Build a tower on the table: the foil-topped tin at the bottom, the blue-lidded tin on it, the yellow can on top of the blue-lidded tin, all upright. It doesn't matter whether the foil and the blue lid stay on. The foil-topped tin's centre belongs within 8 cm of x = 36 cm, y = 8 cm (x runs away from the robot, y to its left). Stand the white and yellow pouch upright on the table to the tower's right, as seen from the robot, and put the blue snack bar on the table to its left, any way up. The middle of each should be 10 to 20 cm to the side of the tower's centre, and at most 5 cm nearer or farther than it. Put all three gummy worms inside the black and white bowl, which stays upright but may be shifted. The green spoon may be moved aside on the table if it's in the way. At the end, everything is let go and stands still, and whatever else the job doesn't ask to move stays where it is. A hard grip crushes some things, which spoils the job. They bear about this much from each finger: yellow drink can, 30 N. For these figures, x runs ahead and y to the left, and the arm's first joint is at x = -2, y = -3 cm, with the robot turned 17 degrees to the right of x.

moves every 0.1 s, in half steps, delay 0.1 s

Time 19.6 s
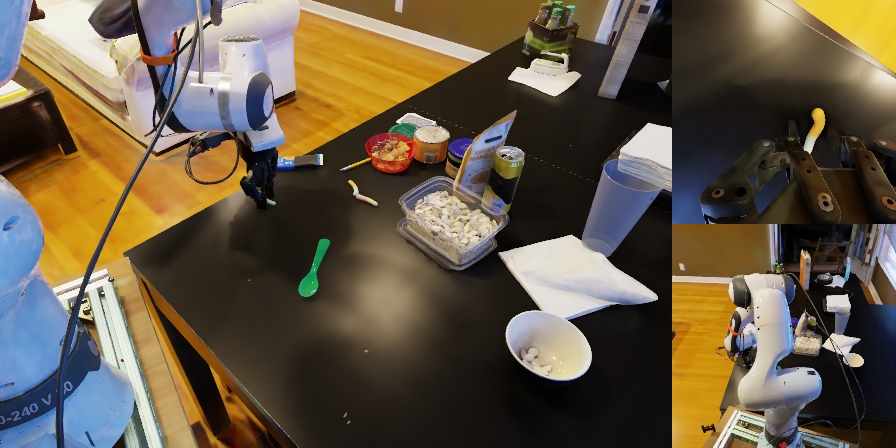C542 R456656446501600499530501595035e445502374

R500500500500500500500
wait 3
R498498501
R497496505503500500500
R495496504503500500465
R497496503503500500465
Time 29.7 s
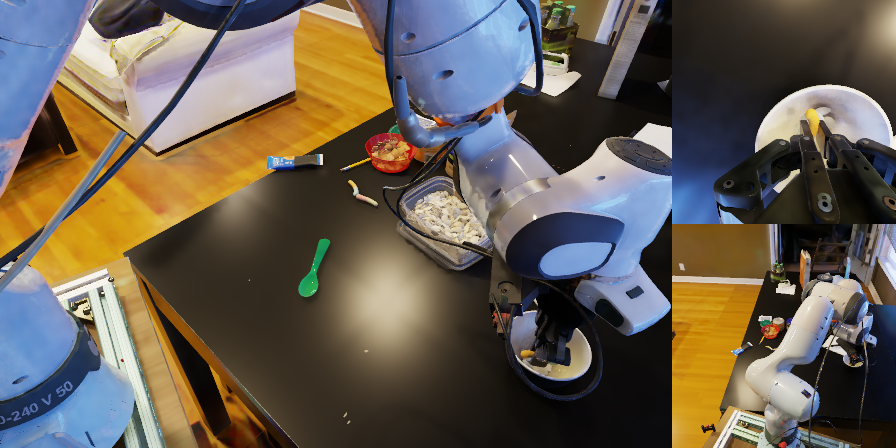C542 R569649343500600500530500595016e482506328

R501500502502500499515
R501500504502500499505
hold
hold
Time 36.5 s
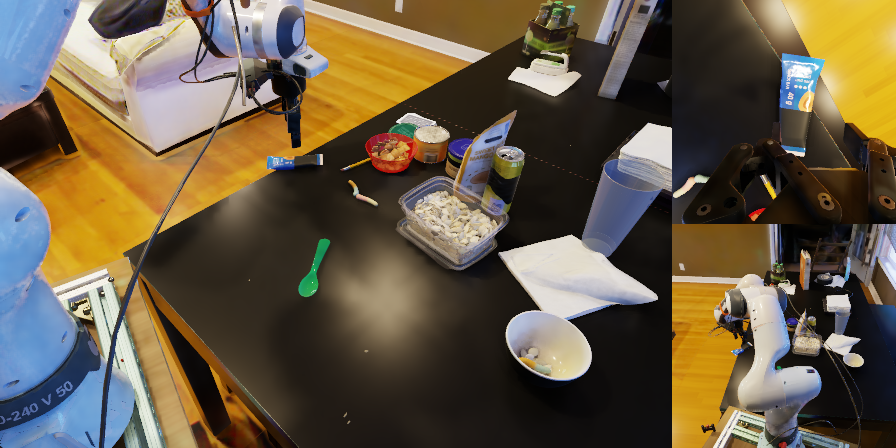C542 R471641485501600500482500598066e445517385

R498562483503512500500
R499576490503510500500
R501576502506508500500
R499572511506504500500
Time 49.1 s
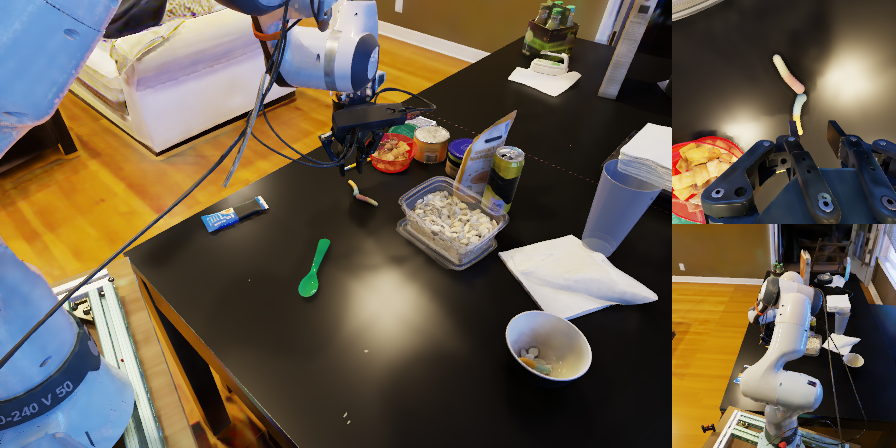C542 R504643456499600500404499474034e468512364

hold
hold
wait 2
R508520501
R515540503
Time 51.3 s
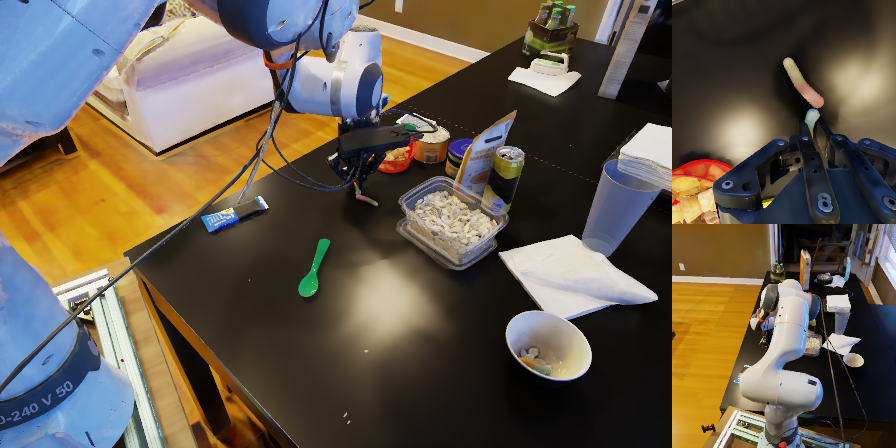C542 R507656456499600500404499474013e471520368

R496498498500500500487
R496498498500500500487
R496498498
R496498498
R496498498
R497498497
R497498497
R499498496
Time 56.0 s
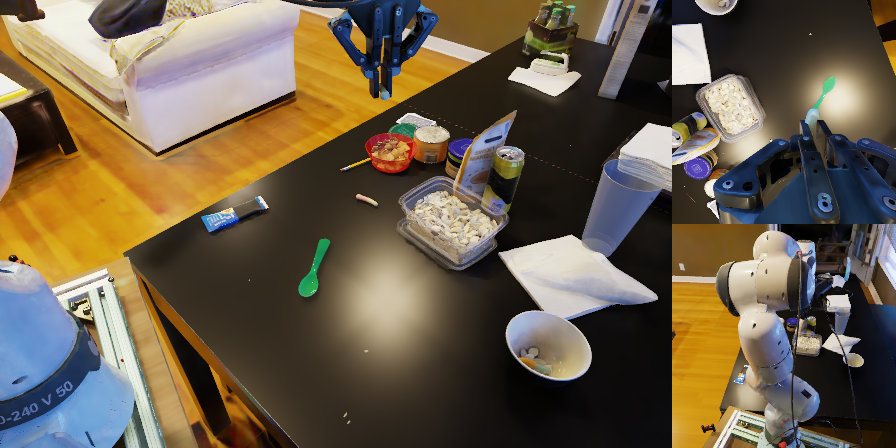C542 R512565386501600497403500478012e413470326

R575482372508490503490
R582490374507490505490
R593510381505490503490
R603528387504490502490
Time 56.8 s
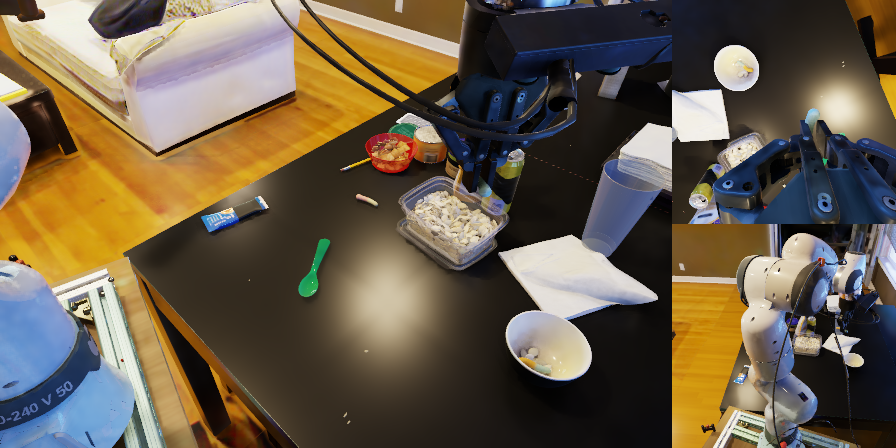C542 R534573345500600498402499478012e423470321

R623650526504490502490
R619656543506490500490
R614658553504492499490
R611658558504494499490
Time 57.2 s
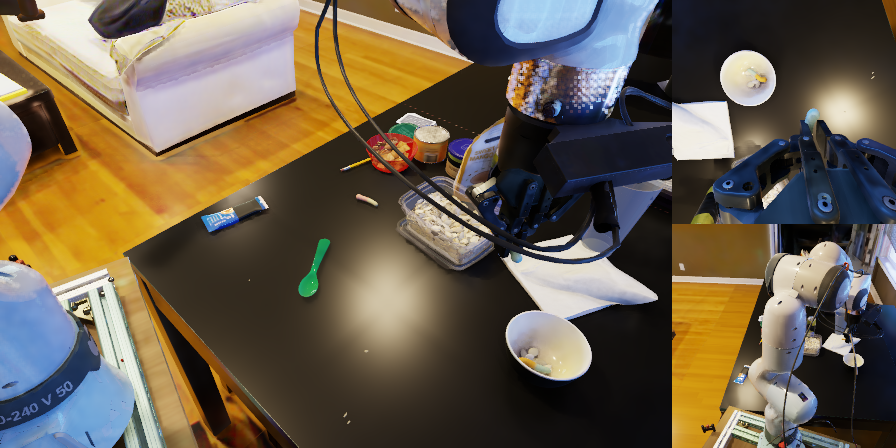C542 R547595344499600499403499476012e443475321

R608650555
R606642549
R602610518
R600580490
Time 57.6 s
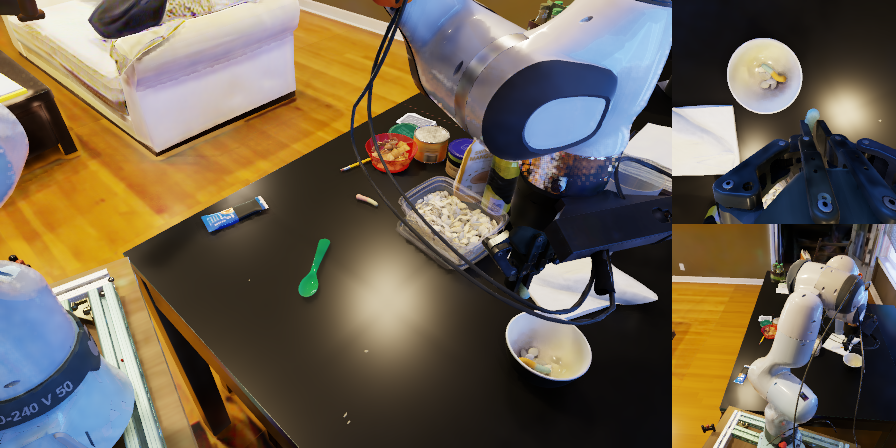C542 R556617349498600500403498474012e462485323

R592558469
R582548461
R566554472
R554564486502494499490
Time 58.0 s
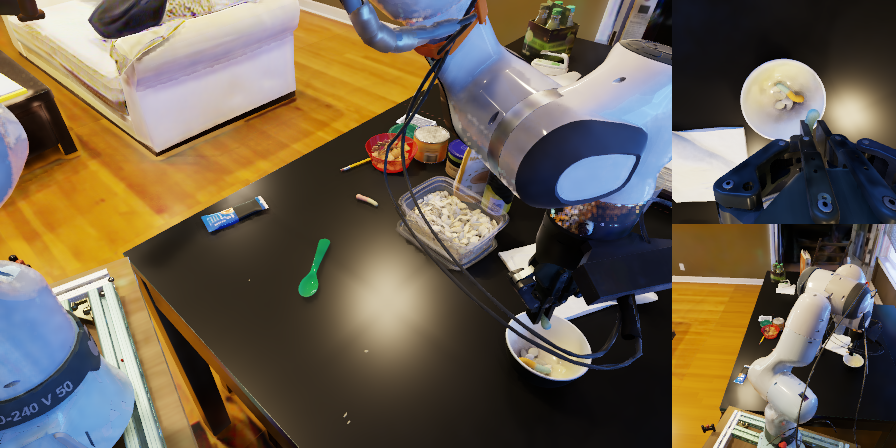C542 R564626344498600500403498477012e471492322

R543576500502494499490
R538582510502492499490
R536584511502492496490
R535582510502492496490
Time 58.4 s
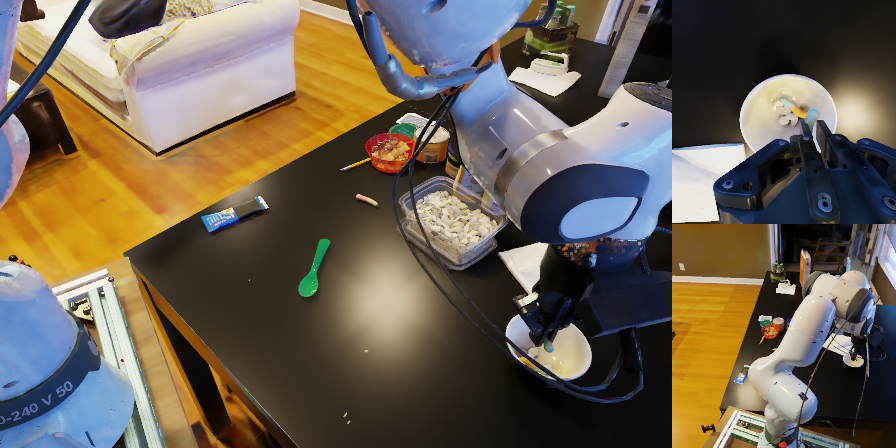C542 R566635342498600500403498477012e476497321

R535572510500494497490
R535562510500494497490
R535542510500494497490
R533528511500494497490
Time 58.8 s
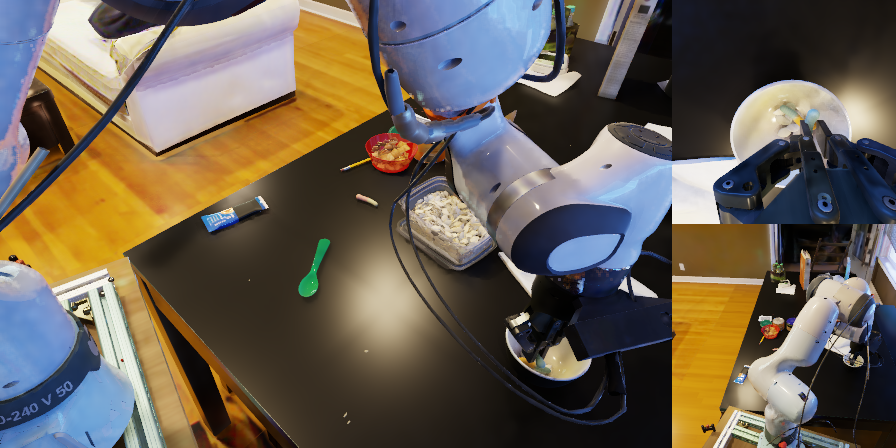C542 R566644342497600501403498476012e480502321

R533516511500494497490
R532512509499494496490
R530512511499494496490
R528512511500494497490
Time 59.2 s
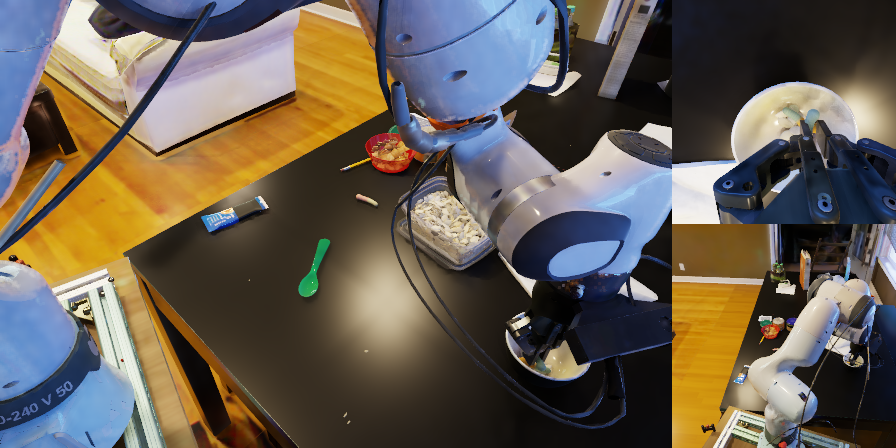C542 R567646342498600501403498476012e481504322

R523512509
R518510506
R511506501
R504502499
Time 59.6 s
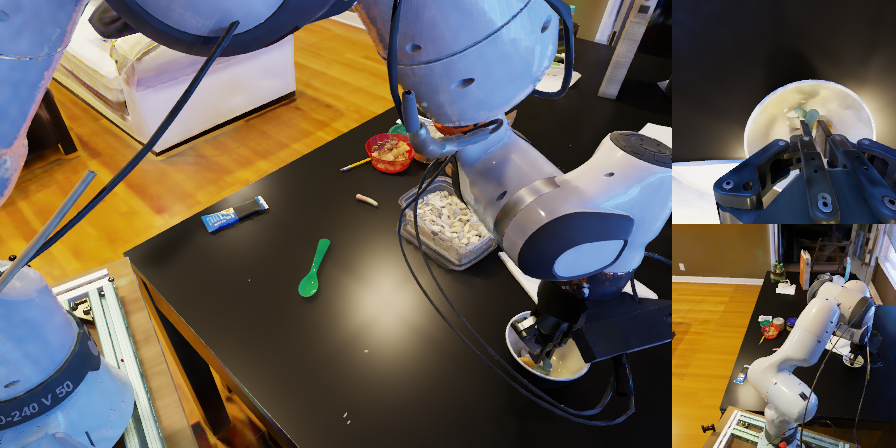C542 R570647343499600500403499474012e482506322

hold
R496496501
R496496501
R494496502
R494496502
R494496502
R494496502
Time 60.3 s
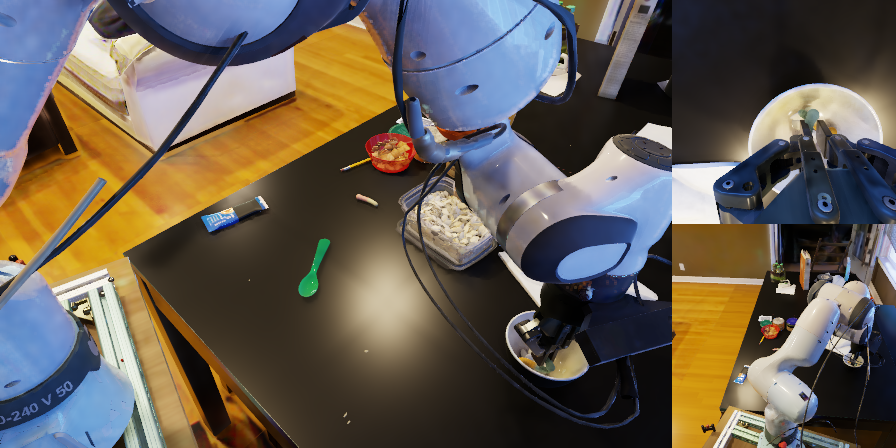C542 R571648343499600500404499474012e483507323

R496496501
R496496501
R496496501
R496496501
R496496501
R494496500
R494496500
R494498500
R494498500
R496498498
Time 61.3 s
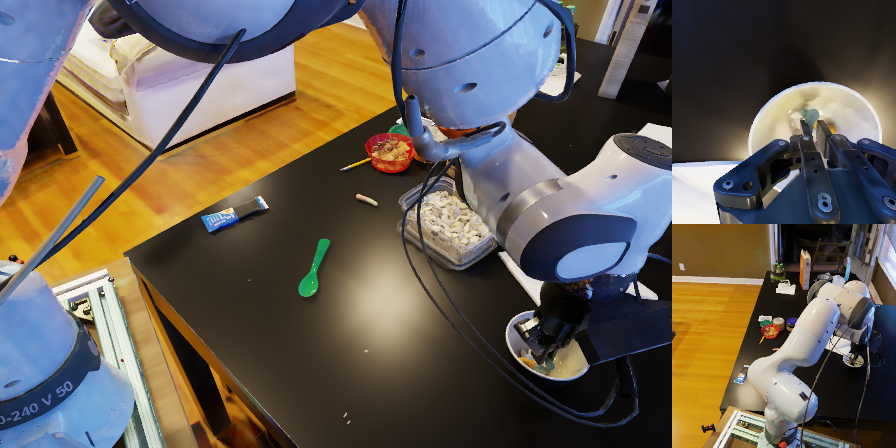C542 R571647343499600501404499474012e483506323

R497500500
hold
hold
hold
R500500500500500500523
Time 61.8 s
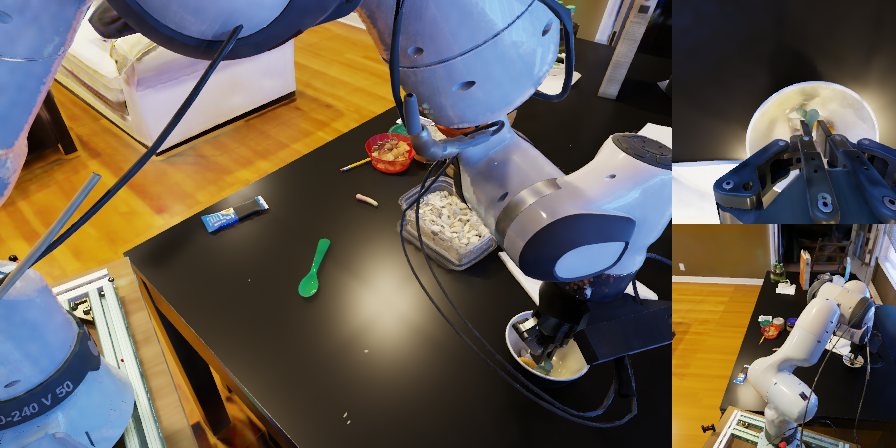C542 R570647343499600501404499474012e483506323

R500500500500500500523
R500500500500500500523
R500500500500500500514
hold
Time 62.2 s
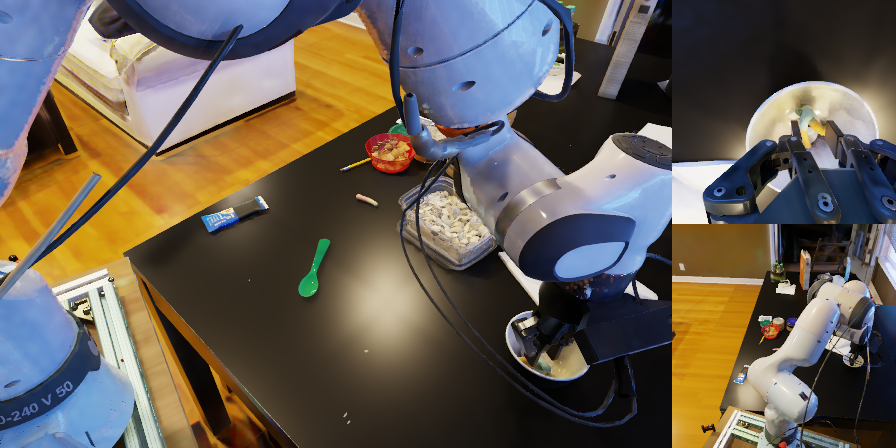C542 R570647343499600501404499474033e483506323

hold
hold
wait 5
R500476500
R500450500
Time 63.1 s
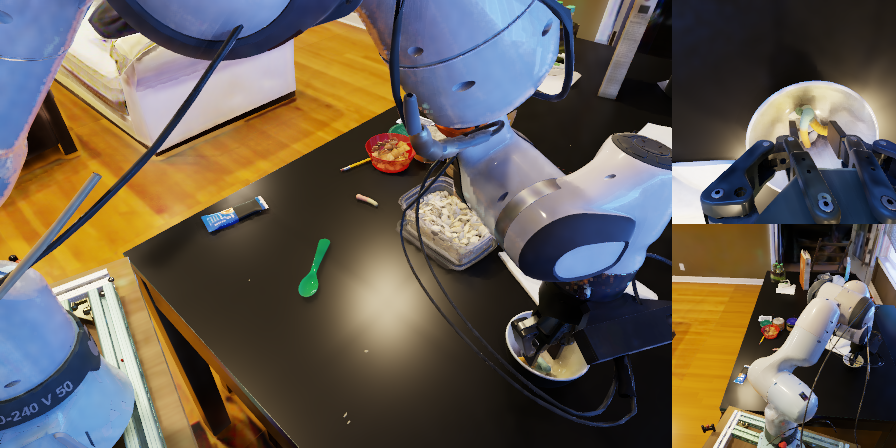C542 R570647343499600501404499474035e482506323

R500412500
R499382498
R481374524500498500500
R464376547500496500500
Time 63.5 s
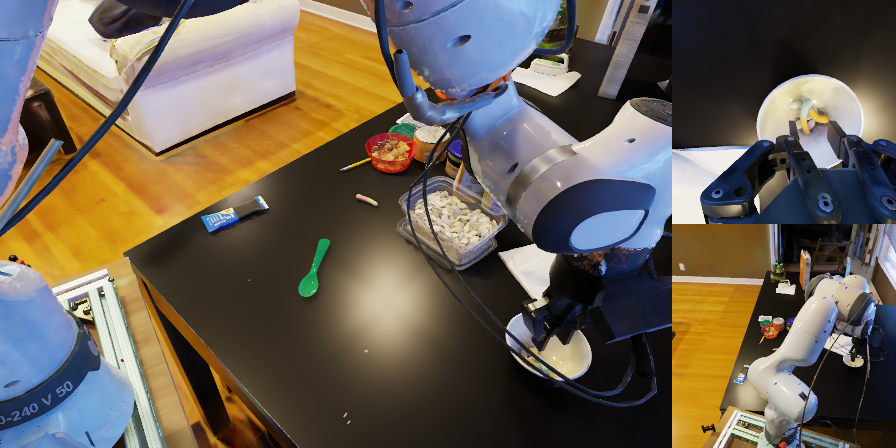C542 R571636344499600500404499474035e478500323

R438400588500492500500
R420422616500490500500
R410442635500490500500
R406452642500490500500
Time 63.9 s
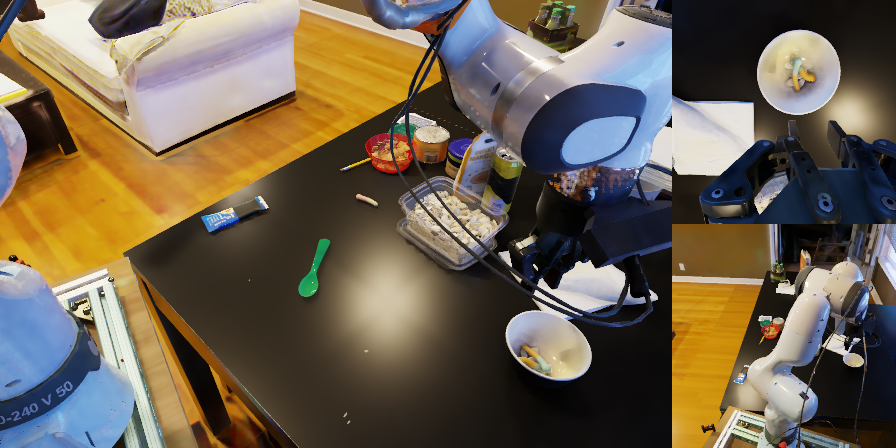C542 R564620357499600501405499467035e469491325

R408460642499490498500
R413464638499492498500
R415470637499492498500
R419474636499492498500
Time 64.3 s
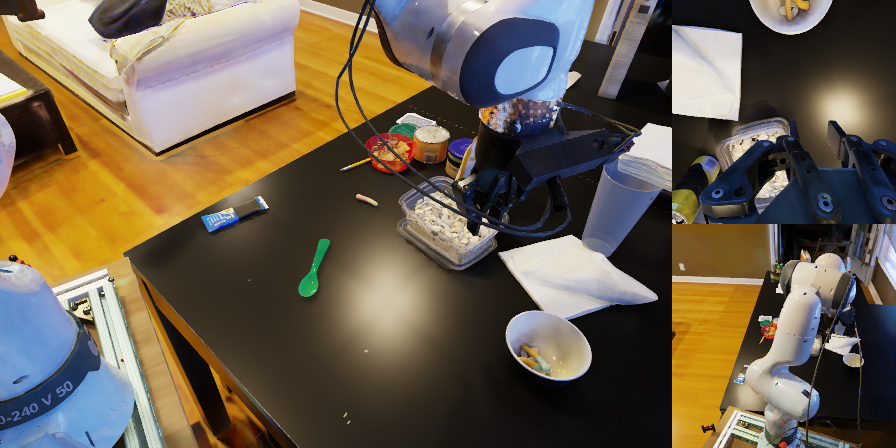C542 R549614380498600501409499460035e461486331

R420480637499492498500
R421486639497492497500
R424492639497492497500
R428496641496492495500
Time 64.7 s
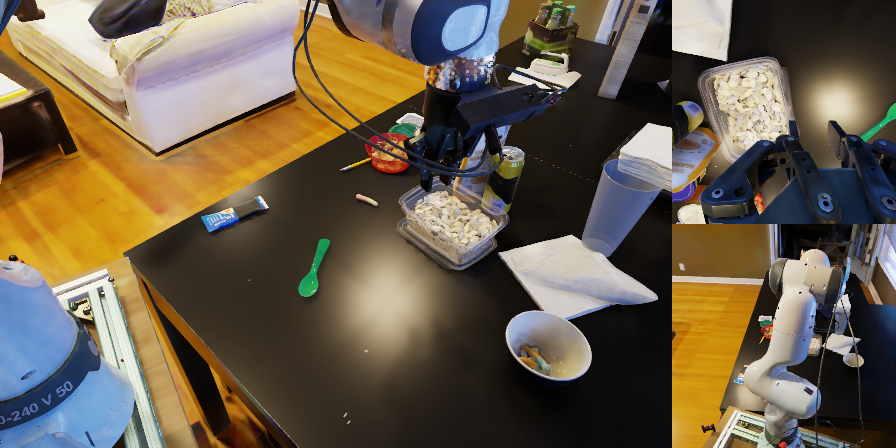C542 R535611403497600502412499453035e457484337

R434508644496492495500
R439520647497492497500
R448554645497490497500
R455582641499488498500
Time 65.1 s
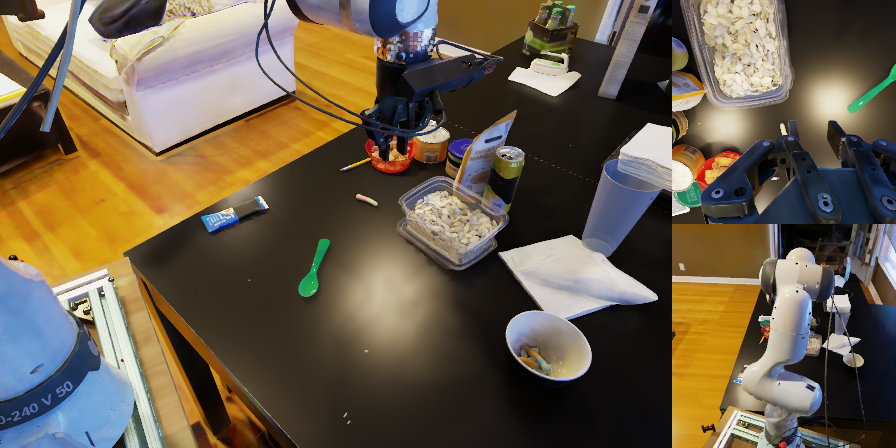C542 R520611423498600501416499446035e455486344

R471622620499488498500
R485648605500488497500
R507652579502490496500
R520646557503492495500
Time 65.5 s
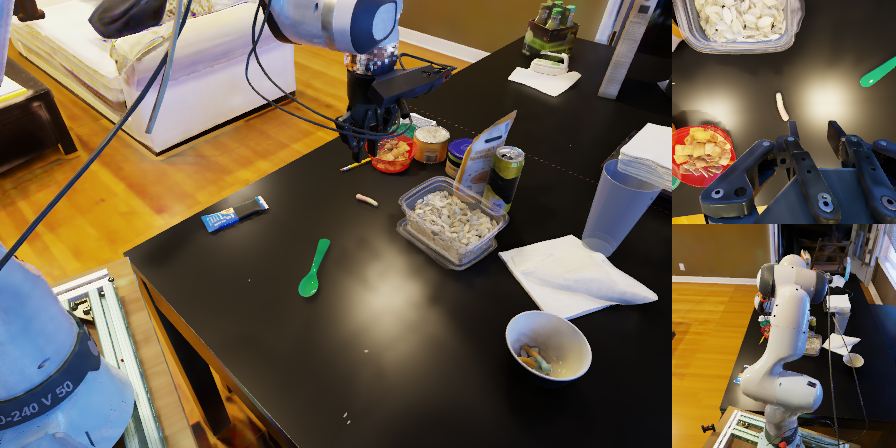C542 R509624438497600499421497439035e459494353

R531614539503496495500
R535584531503498495500
R533550527502500493500
R532528525503502492500
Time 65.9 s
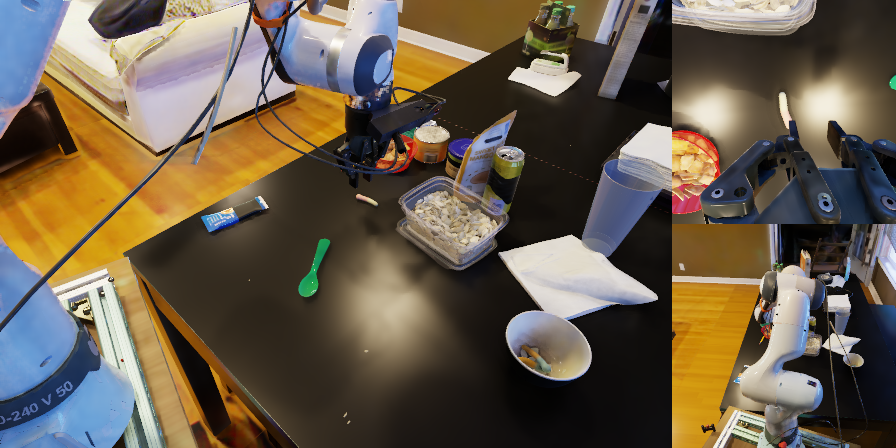C542 R509640441495600498423496436035e465503359

R528518523503502492500
R525514523503502492500
R523516520502502493500
R524516519502502493500
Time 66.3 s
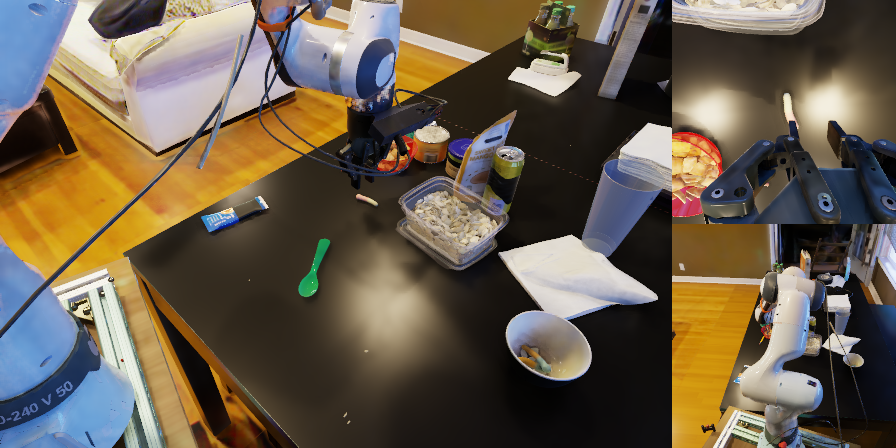C542 R510641442496600499423496436035e466505360

R519518516502502493500
R513516512
R507510508
R503504503
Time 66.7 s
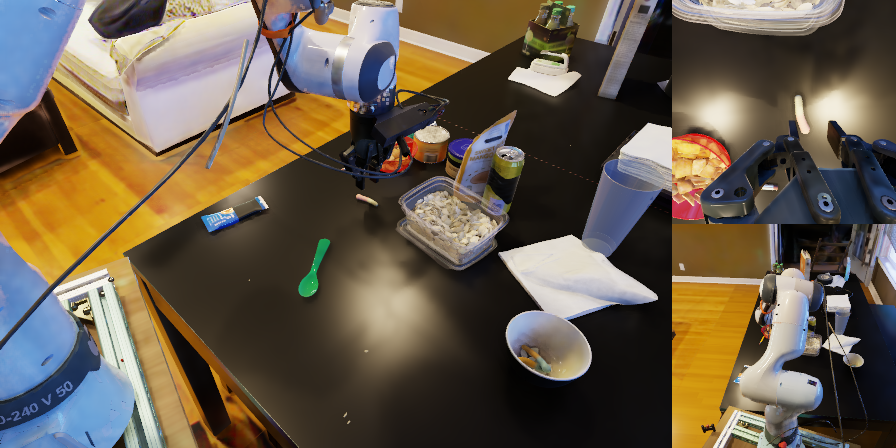C542 R512643444499600500423499436035e466506362

hold
R500494497
R500494497
R499496496
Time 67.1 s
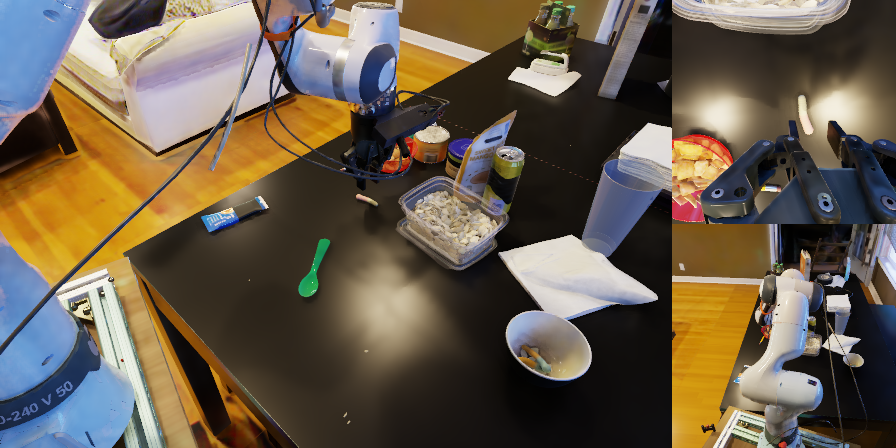C542 R513643445499600500423500436035e466507362

R497496497
R498496494
R498496494
R498496494
R498496494
R498496494
R498496494
R498496494
R496496495
R496498495
R497498497
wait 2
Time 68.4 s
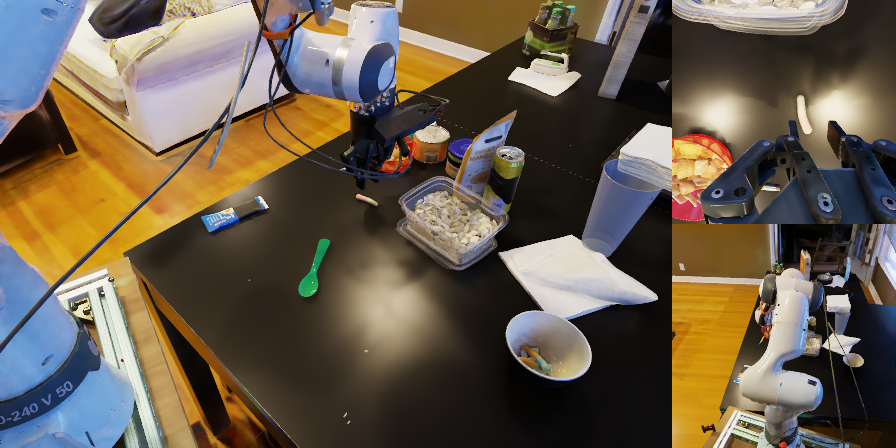C542 R512643444500600500423500436035e466507362

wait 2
R501520502501498502500
R502542506
R504560507501496502500
R506574510
R507576515
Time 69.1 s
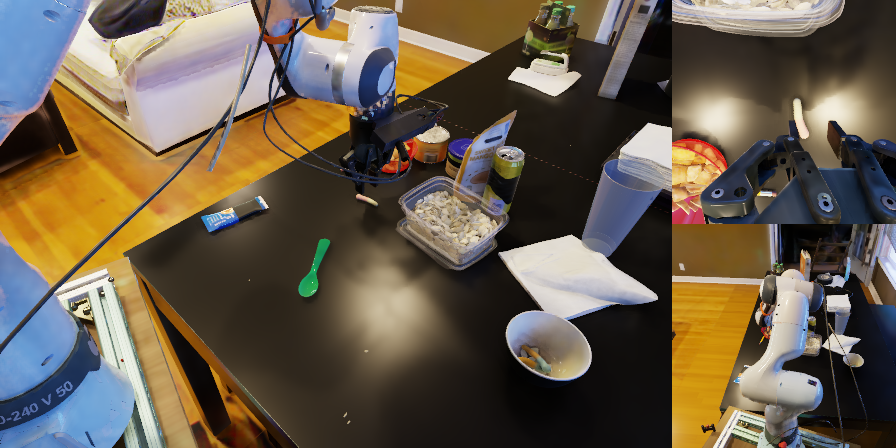C542 R512647443499600499423498436035e467508362

R510570518
R513550521
R514534525
R514520525
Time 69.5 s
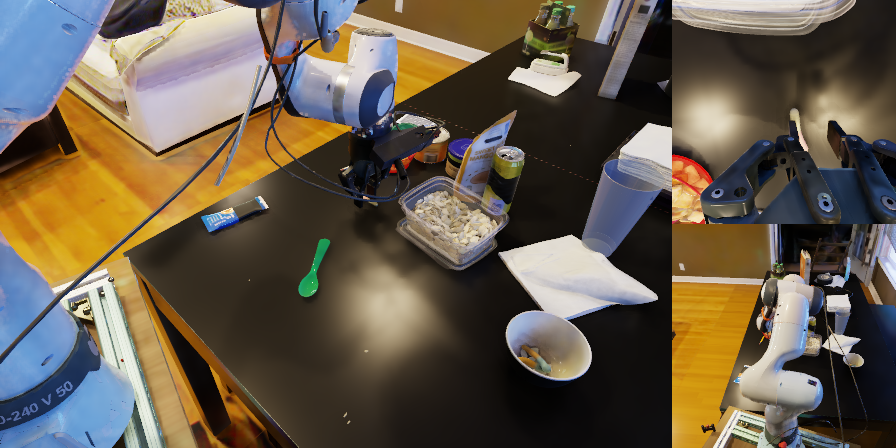C542 R511653442498600499423498436035e469512363

R512516524
R511516522
R510516521
R510516518500498497465
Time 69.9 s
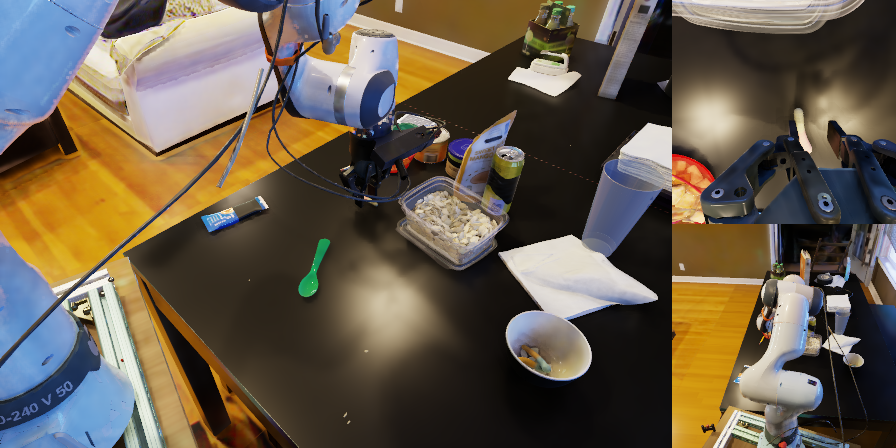C542 R512654443498600500423498436035e469513364

R508514512500498500465
R505510506500498500468
R503504503500500500478
R502500499500500500487
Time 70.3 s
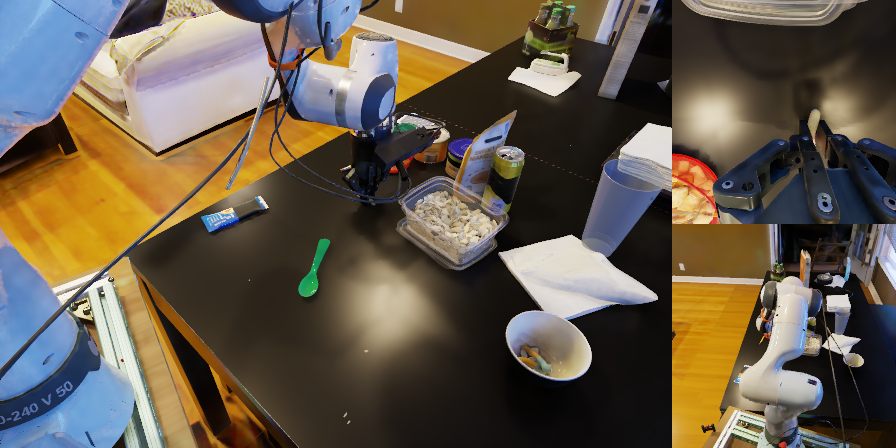C542 R513656445499600500424499435012e469515366

R502498499500500500488
R500498497500500500488
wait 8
R497474497
R497448497
R489406478500508500490
R479368457498516501490
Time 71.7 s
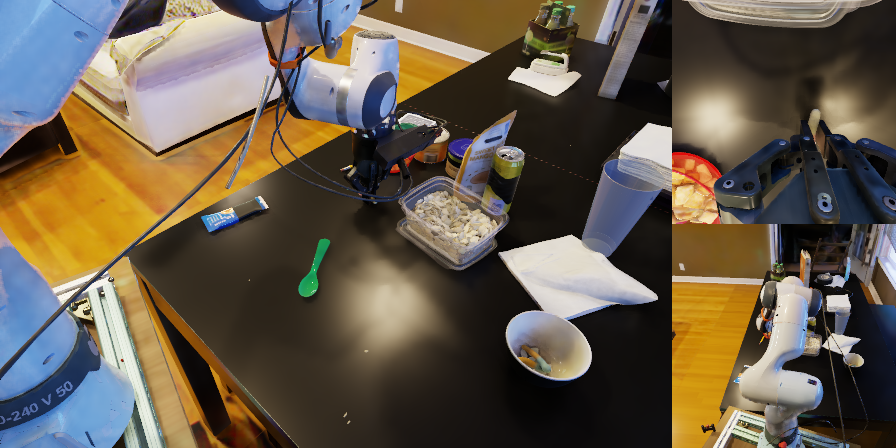C542 R514654446500600501424500435011e469513365

R470350413498532504490
R465344377497546505490
R478366340497552505490
R490390316494552505490
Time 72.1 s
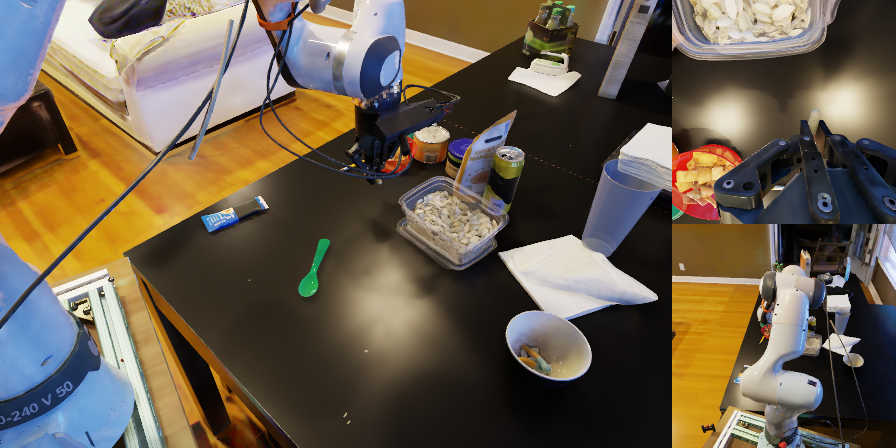C542 R515636438501600502416502446011e464500357

R509422308497552505490
R521444310497552505490
R539462319498552504490
R554470330500552503490
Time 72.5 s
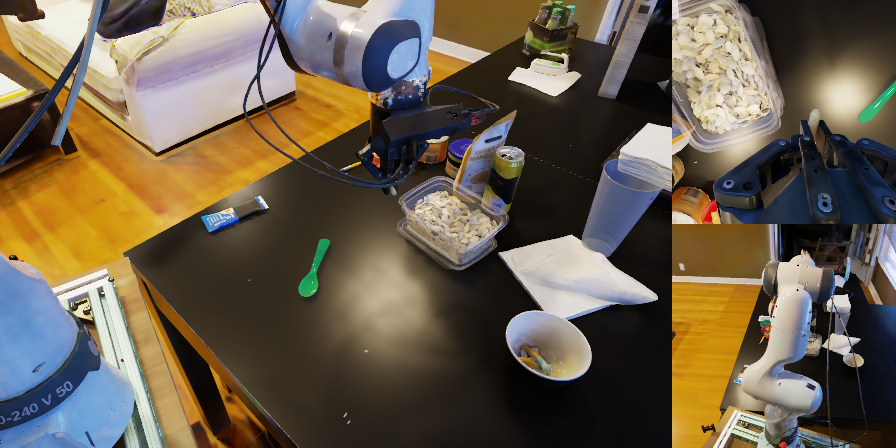C542 R521625412500600500405500468011e458487344

R568480346501552502490
R580486357501550502490
R589492368503550500490
R597498377503548500490
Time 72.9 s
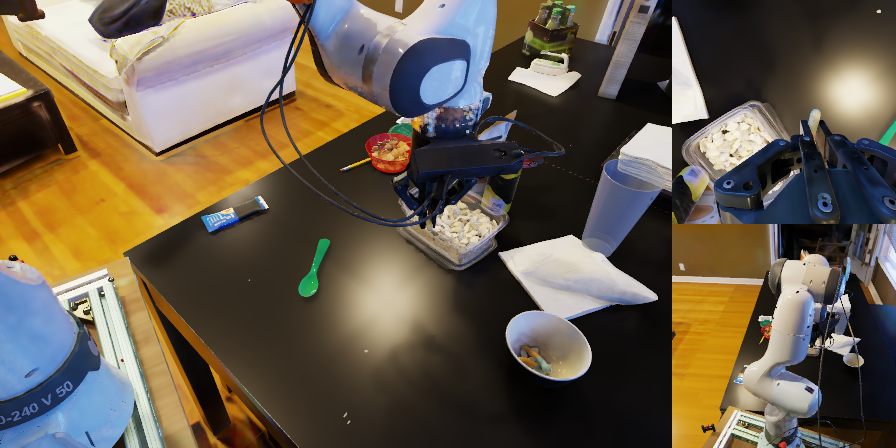C542 R535623386499600499400499492011e458484336

R608502386503548500490
R617508394503548500490
R617516400503548503490
R614520405502546506490
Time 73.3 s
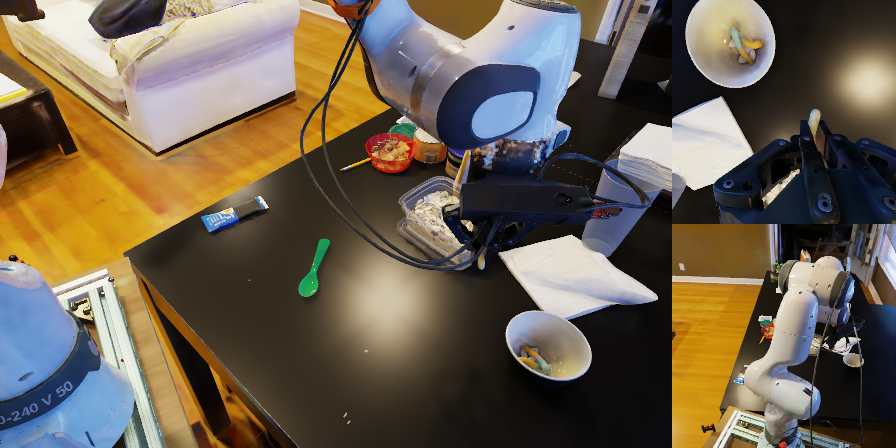C542 R551622365502600500401502514011e462486331

R596520418504536507490
R578518431504528507490
R560522443504518507490
R548526448502510506490
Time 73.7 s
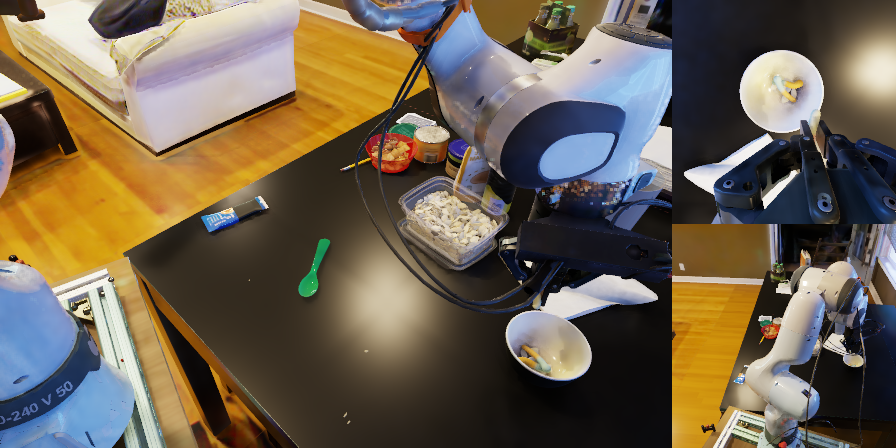C542 R566624350502600500405502530011e469491327

R532542464502504506490
R520556477504502507490
R512568492504500507490
R508574503504500505490
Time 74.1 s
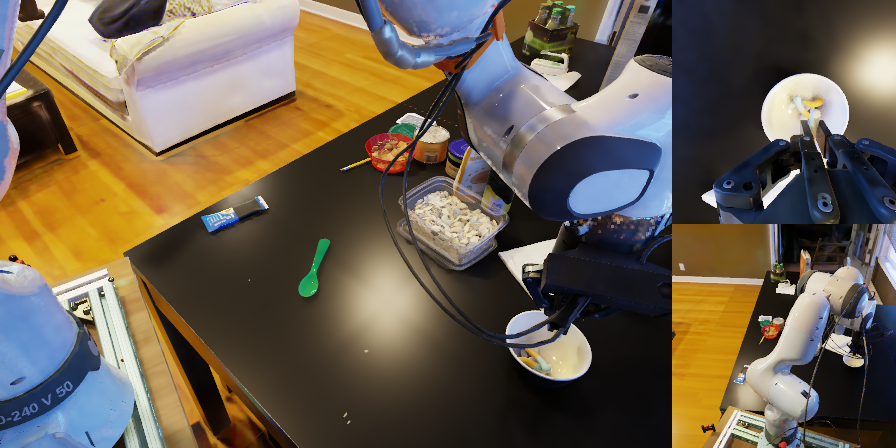C542 R570629342501600499406501533011e474496326

R509576511
R509578511
R509568511
R511558509
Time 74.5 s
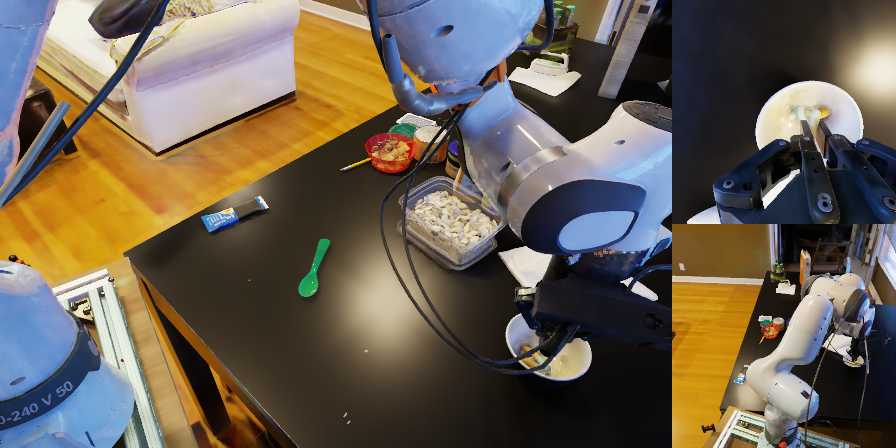C542 R570640342500600499406500533011e479501326

R509536508
R509518508
R509506508
R508502506
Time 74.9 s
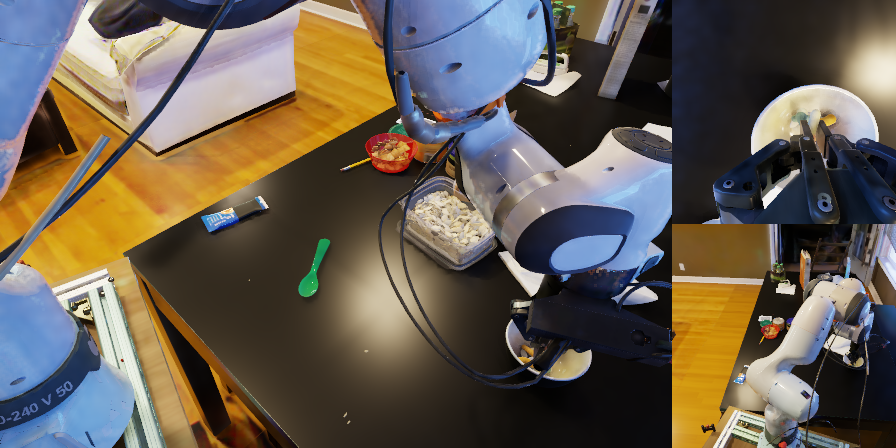C542 R570646342500600500406500533011e482505326

R505502506
R502504506
R500504506
R500504506
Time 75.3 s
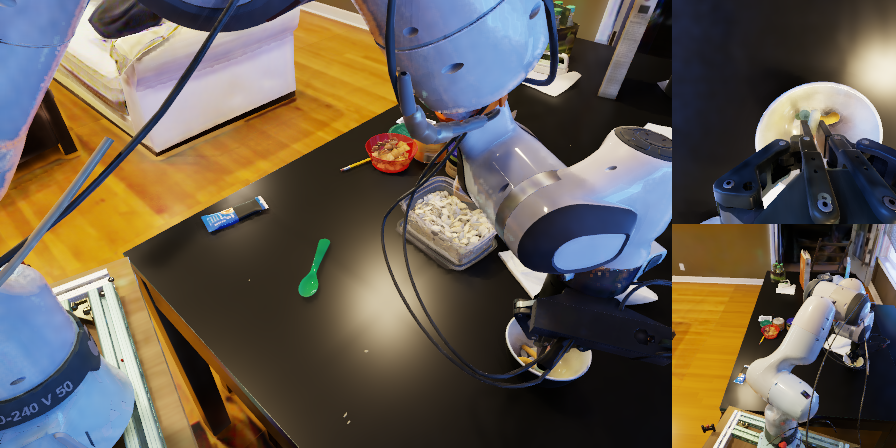C542 R571646342500600500406500533011e482505326

R498502504
R498500504
R498498504
R497498503
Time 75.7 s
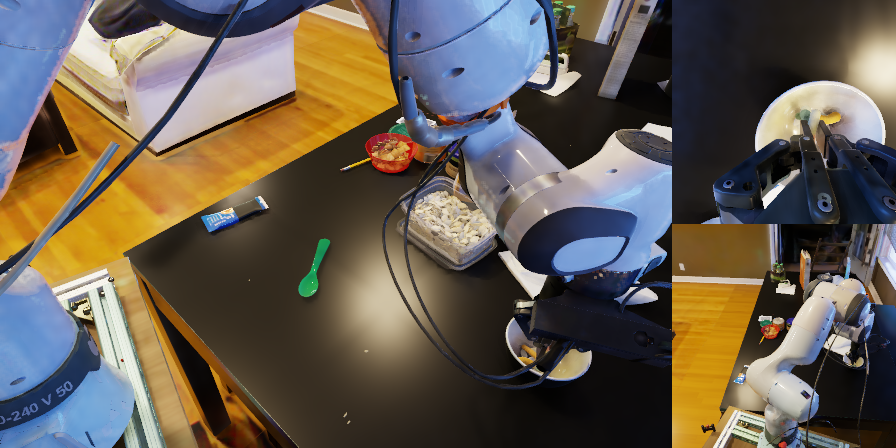C542 R571646343500600500406500533011e482506326

hold
hold
hold
hold
hold
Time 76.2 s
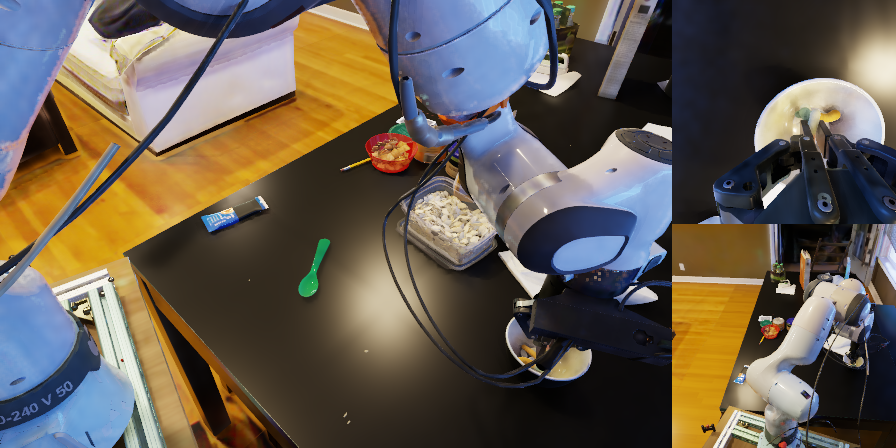C542 R572646343500600501406500533011e482506326

hold
hold
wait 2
R500498500500500500524
R500498500500500500524
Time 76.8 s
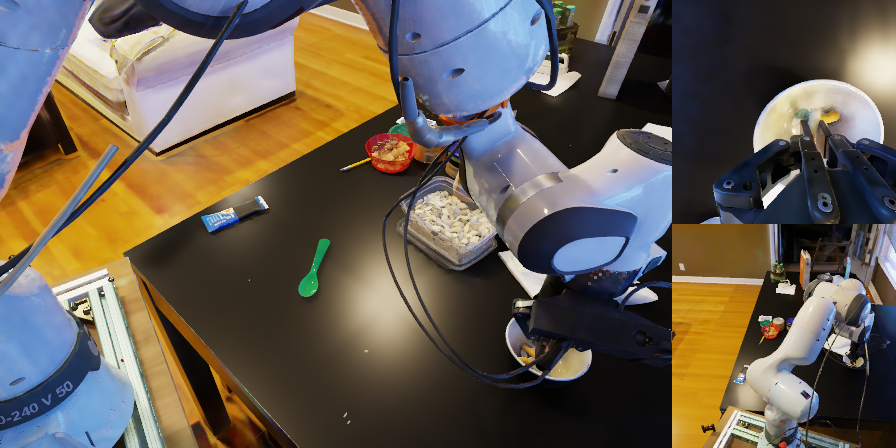C542 R571646343499600501406499533011e482506326

R500498500500500500524
R500498500500500500515
R500498500500500500505
hold
